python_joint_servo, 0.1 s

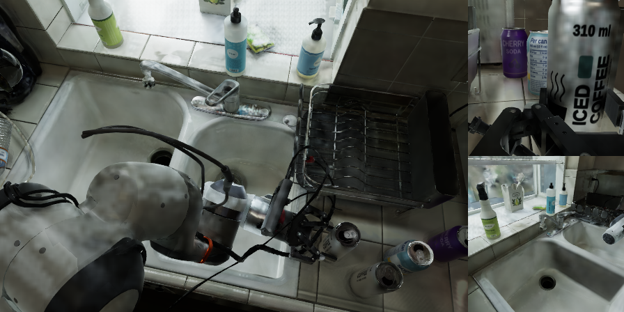R joints -5 22 -19 -131 -101 102 -24, 412 -445 63, -10 -99 1, -99 10 0, 60. Camera 184 -258 828, 45 13 -88, 27 -96 0
arm.servo_j([-0.081, 0.385, -0.332, -2.291, -1.771, 1.786, -0.424])
arm.gripper.move(0.060)

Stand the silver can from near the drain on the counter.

arm.servo_j([-0.084, 0.376, -0.330, -2.292, -1.761, 1.794, -0.435])
arm.gripper.move(0.087)
